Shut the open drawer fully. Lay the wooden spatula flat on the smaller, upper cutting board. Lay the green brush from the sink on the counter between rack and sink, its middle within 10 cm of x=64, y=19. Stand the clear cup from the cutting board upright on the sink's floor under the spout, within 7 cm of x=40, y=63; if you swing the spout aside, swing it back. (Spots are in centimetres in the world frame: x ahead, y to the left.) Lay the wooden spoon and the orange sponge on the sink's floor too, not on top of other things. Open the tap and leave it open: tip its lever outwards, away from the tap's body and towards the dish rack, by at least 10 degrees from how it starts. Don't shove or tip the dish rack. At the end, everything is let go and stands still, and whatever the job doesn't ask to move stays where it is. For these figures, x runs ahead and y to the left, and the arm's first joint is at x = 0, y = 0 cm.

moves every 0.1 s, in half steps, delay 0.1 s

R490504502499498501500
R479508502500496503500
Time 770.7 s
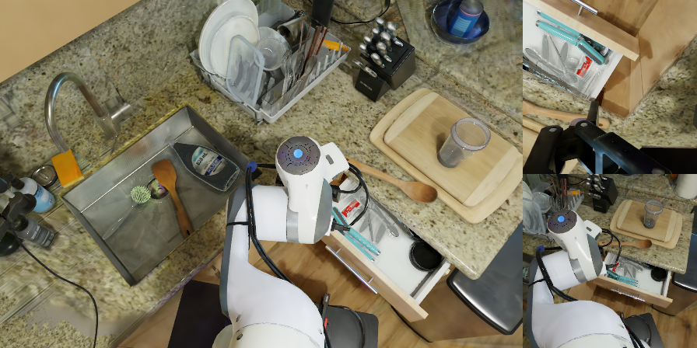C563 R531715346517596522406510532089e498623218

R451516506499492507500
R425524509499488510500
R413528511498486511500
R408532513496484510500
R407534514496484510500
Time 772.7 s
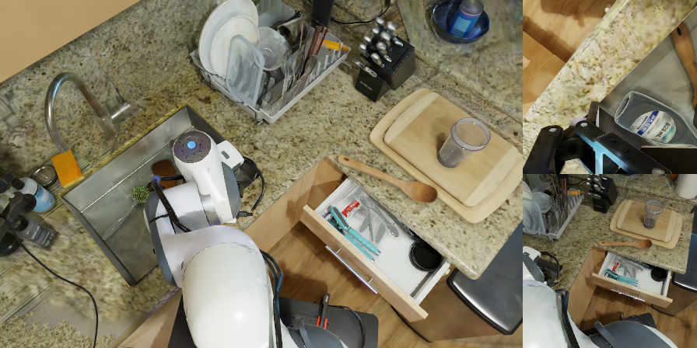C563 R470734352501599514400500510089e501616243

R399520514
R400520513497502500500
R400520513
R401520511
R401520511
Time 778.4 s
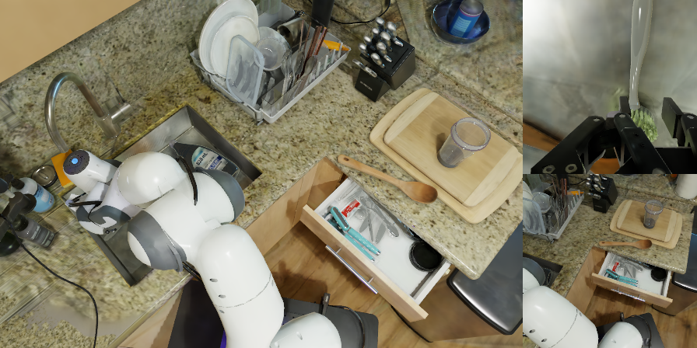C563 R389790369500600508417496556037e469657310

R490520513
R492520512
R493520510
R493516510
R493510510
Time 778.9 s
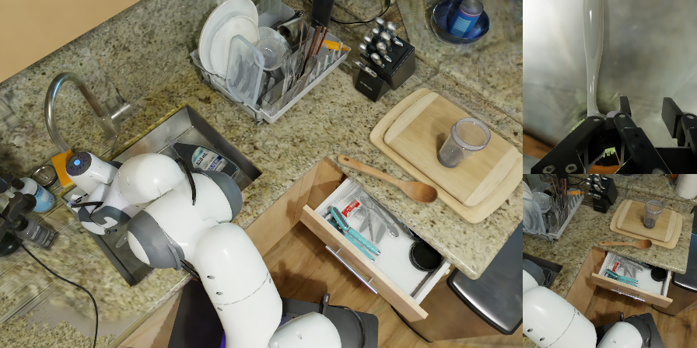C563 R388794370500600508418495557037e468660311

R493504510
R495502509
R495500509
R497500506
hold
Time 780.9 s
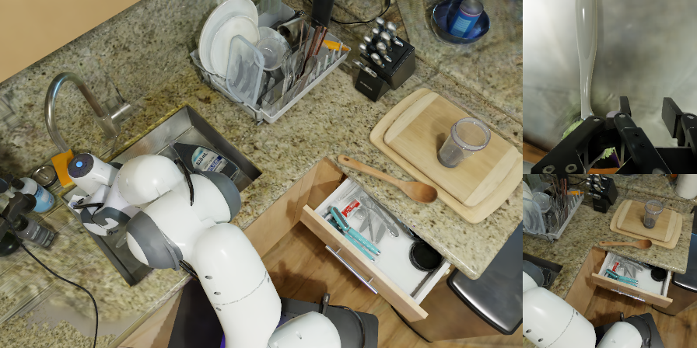C563 R387795371498600510418493556037e467660311

R565486463
R574500460
R572510461
R553510470
R535518481
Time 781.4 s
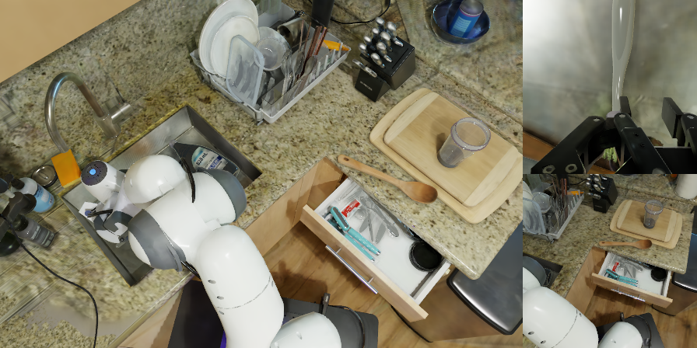C563 R396798365497600509418493556037e469656310

R518520490
R510522495
R504524501
R499520501
R497522503
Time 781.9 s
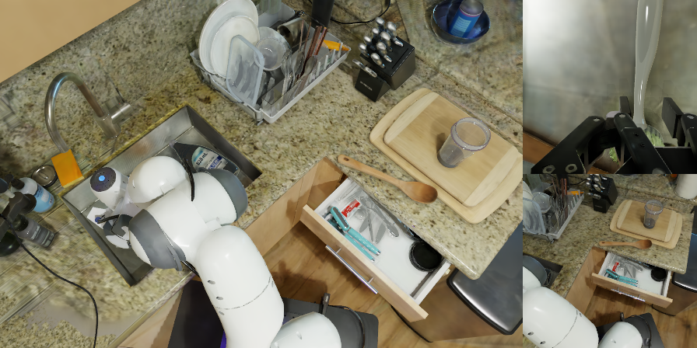C563 R400802363498600508418493557037e470656311

R496522504
R495522506
R493524507
R492522509
R490518510
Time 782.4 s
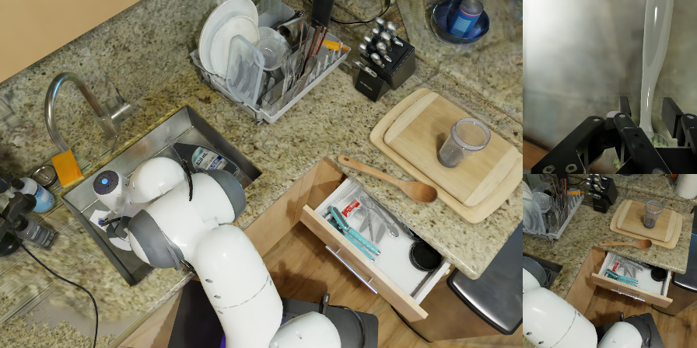C563 R400805362498600508418493557037e469658311

R489512512
R489508512
R488506513
R489506512
R490506510
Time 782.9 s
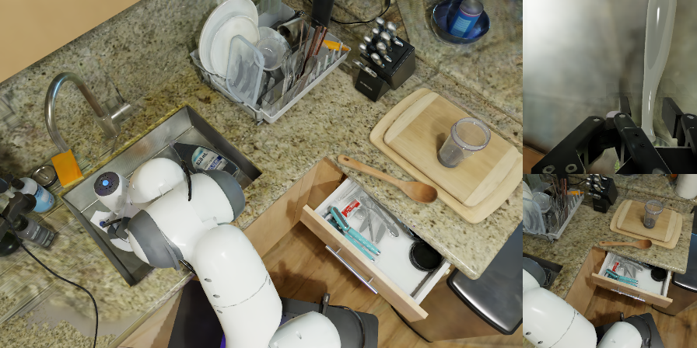C563 R400806362498600509418493556037e468659311

R495506506
R499504504
hold
hold
R503496500
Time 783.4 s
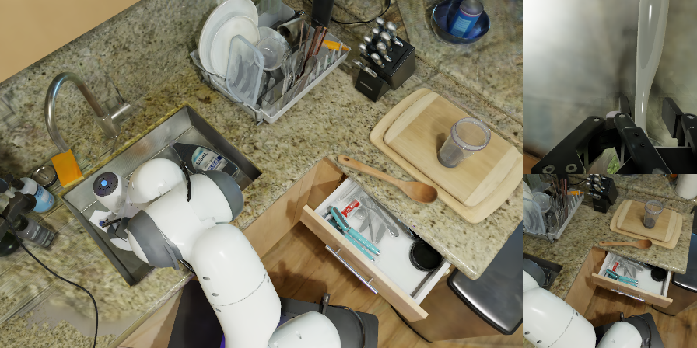C563 R399807364497600510418492556037e468661312

R503496497
R503496497
R503498497
R503498497
R503498497
R503496497
R501496499
R501496499
R501496499501498499463
R501496499500498500463
R501496499500498500466
R503496500500500500476
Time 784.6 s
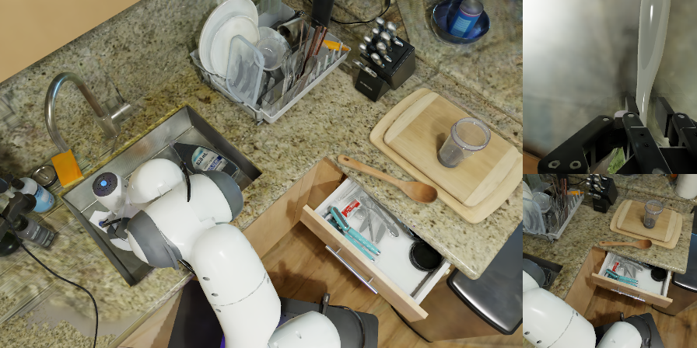C563 R399807363498600510418493556020e468661312

R503496500500500500485
R501498499500500500493
R501498499500500500495
R501498499500500500495
R501498499500500500495
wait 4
R504490498
R506478500
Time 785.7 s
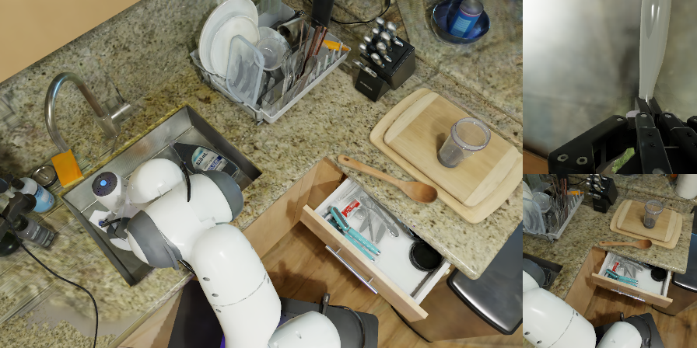C563 R399807364498600510418493556006e468659311

R527442501499494499495
R550412503499488499495
R576392501497482497495
R596384500496478499495
R610386494494474497495
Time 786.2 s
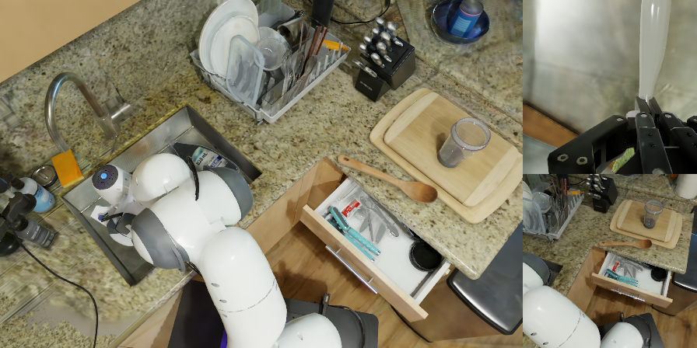C563 R405796365499599511415494552006e474651309

R614392490494472497495
R614396487496472499495
R611398487496474499495
R613402488497476500495
R614404490499476499495
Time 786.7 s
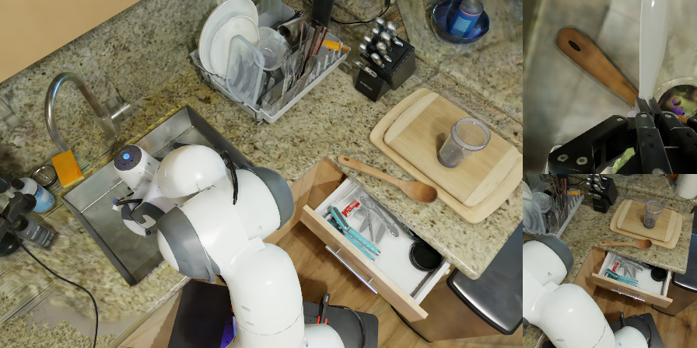C563 R426777366500600509407497538006e489635301

R606418495500476500495
R596430503501476501495
R582442509500478503495
R576452522500474503495
R572458535502472504495
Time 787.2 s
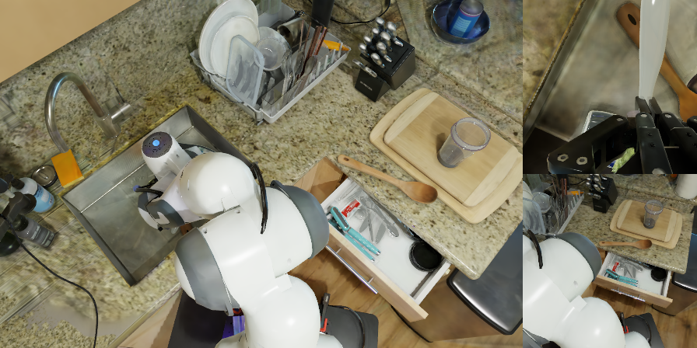C563 R447764367501600508403499525006e499625289

R569462543502470504495
R567468552502468504495
R564472558500464506495
R560476562500464506495
R557476570499464504495
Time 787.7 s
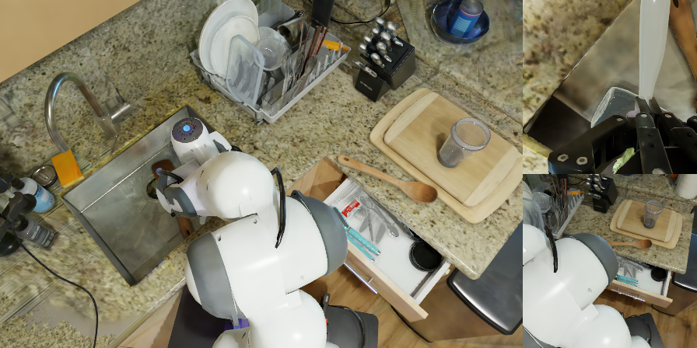C563 R463759374500600508400499507006e503623285

R555478579500462506495
R551480583500462506495
R548488589499462507495
R548494592497462509495
R548498595497462509495
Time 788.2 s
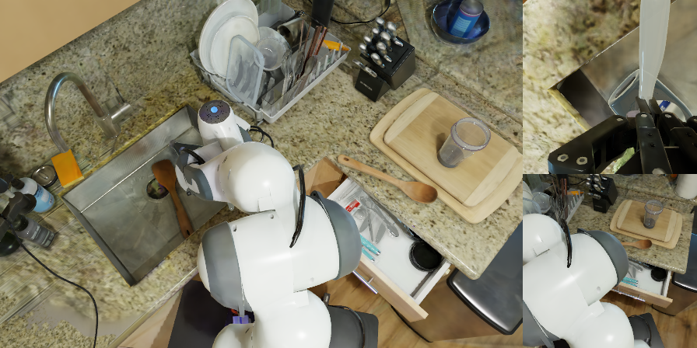C563 R477756383499600508401501484006e508623287

R548502598497460509495
R550506602497460509495
R550508602499460510495
R550514602500462508495
R548520595500466508495
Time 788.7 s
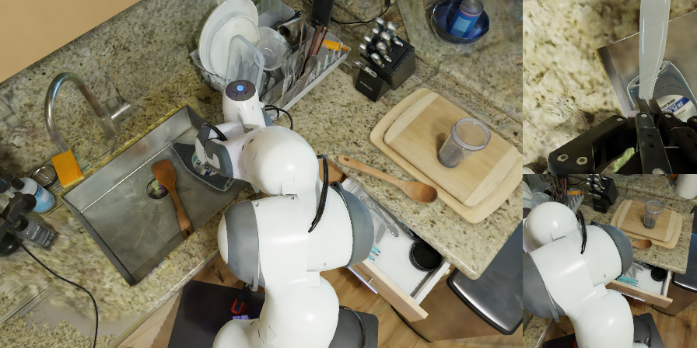C563 R489755395497600505408499461006e513627294

R536522581500472506495
R525532570500478506495
R516536559502484504495
R510538553502488504495
R508532546502490504495
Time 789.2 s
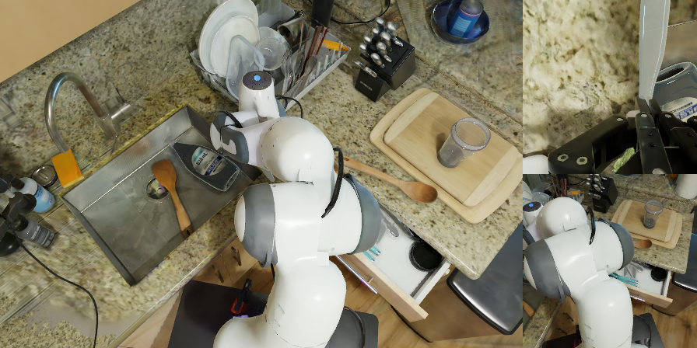C563 R495759402495600503414497449006e518633301

R506528544504492504495
R504524539504494504495
R503524538504496504495
R501522540504496504495
R501524540506496503495
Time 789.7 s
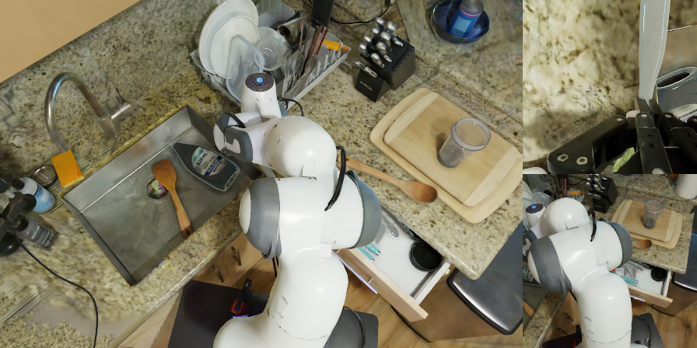C563 R496764403495600501415496447006e520635304

R500526541507496504495
R498520540507498504495
R497516541507498504495
R498510540507498504495
R497508541507498504495
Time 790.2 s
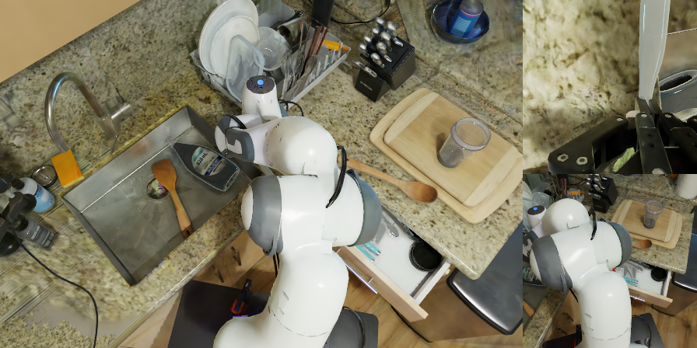C563 R496766403495600501416496447006e520637305

R498506540509498503495
R498506540509498503495
R498508534506498503495
R498508523
R499506513
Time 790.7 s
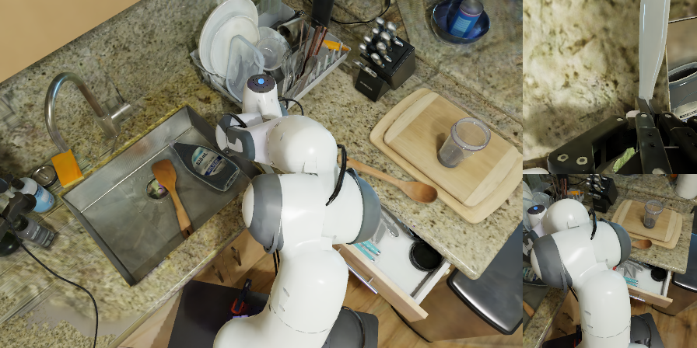C563 R496767407494600503416496446006e521638306

R500502506
hold
R500496497
R501496496
R501496496
R501496496
R501496496
R501496496
R501496496
R501496496
R501496496500500500532
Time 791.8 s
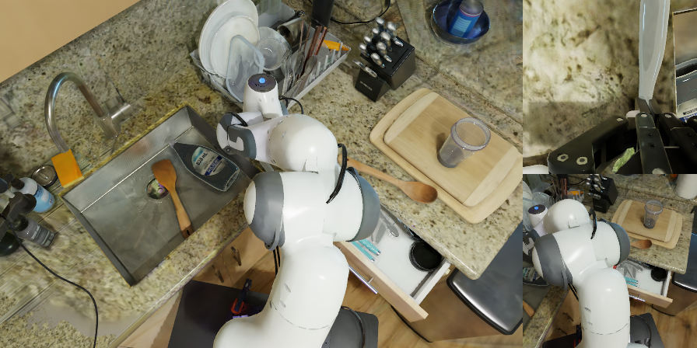C563 R496768409493600504416496446006e521639308

R501496496500500500532
R501498496500500500530
R501500493500500500521
R501502493500500500512
R501502493
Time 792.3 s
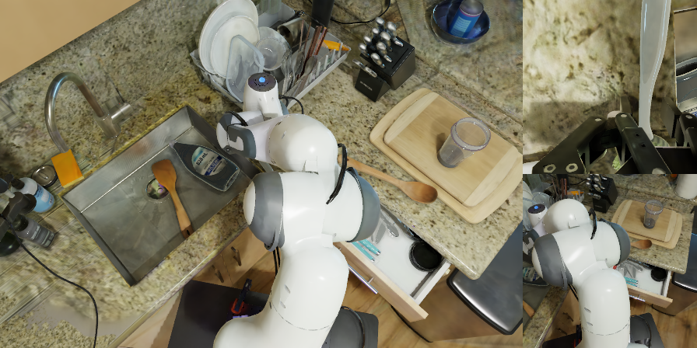C563 R496767409493600504416497446037e521639308

R500502494
hold
hold
hold
hold
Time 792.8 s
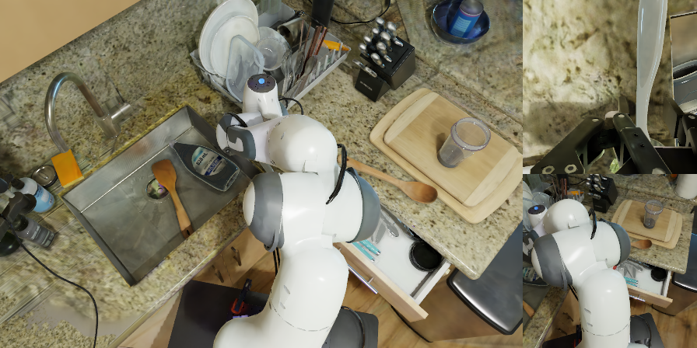C563 R496767408493600504416497446039e521639307

hold
hold
R501490499
R504478496499502501500
R516464477500510500500
R524454457497516500500
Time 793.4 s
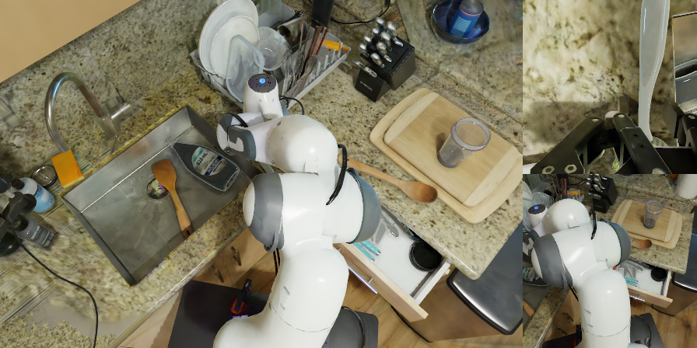C563 R497766408494600505416497446039e521638306

R535456434497524500500
R540462417497530500500
R541472410499534501500
R542482405500536500500
R542488405500536500500
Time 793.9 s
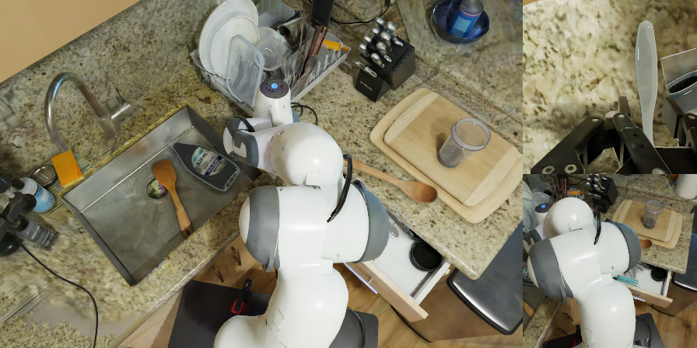C563 R505760398495600505409497458039e520630296

R543492408500536500500
R543494411500536500500
R544496412501536499500
R544496415501536499500
R544498415501536499500
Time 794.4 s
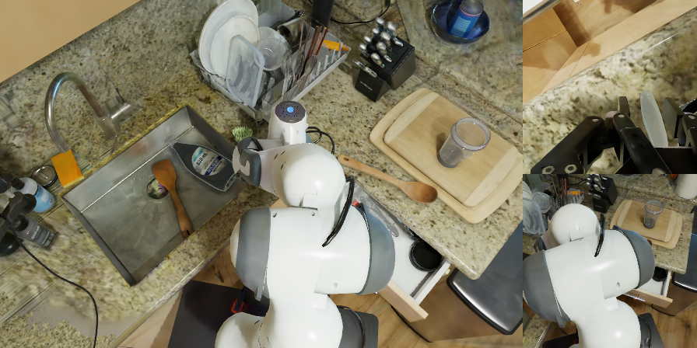C563 R515760382496600506402498478039e517623285

R546498417501536499500
R544500418501536499500
R544502421501536499500
R544502421500536500500
R543504422500536500500
